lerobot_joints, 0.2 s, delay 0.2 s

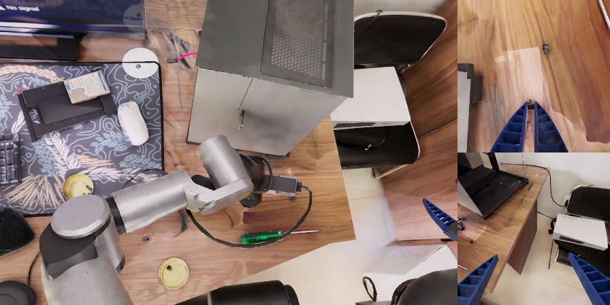R joints 48 -36 -48 -124 74 -57 35, 237 -421 203, 76 29 -58, 34 -94 -2, 102. L joints -54 35 -68 -94 -118 -54 -52, 325 -55 13, 3 -49 -87, -97 19 -14, 9. Camera 169 191 866, 28 -19 -94, -11 -98 16
{"right_j1.pos": 47.7, "right_j2.pos": -36.0, "right_j3.pos": -47.8, "right_j4.pos": -123.8, "right_j5.pos": 74.0, "right_j6.pos": -57.4, "right_j7.pos": 34.9, "right_grip.pos": 100, "left_j1.pos": -53.7, "left_j2.pos": 34.6, "left_j3.pos": -67.6, "left_j4.pos": -94.3, "left_j5.pos": -117.8, "left_j6.pos": -53.6, "left_j7.pos": -52.5, "left_grip.pos": 9}

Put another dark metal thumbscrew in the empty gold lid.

{"right_j1.pos": 47.7, "right_j2.pos": -36.0, "right_j3.pos": -47.8, "right_j4.pos": -123.8, "right_j5.pos": 74.0, "right_j6.pos": -57.4, "right_j7.pos": 34.9, "right_grip.pos": 100, "left_j1.pos": -54.3, "left_j2.pos": 36.8, "left_j3.pos": -66.8, "left_j4.pos": -98.1, "left_j5.pos": -116.5, "left_j6.pos": -55.6, "left_j7.pos": -53.8, "left_grip.pos": 0}
